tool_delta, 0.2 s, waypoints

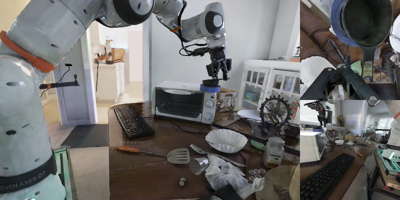R 358 126 776, 23 97 1, 90 -22 38, 58. Camera 393, 0 28 96, 100 0 0

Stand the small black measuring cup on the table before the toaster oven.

R502501502500501500500
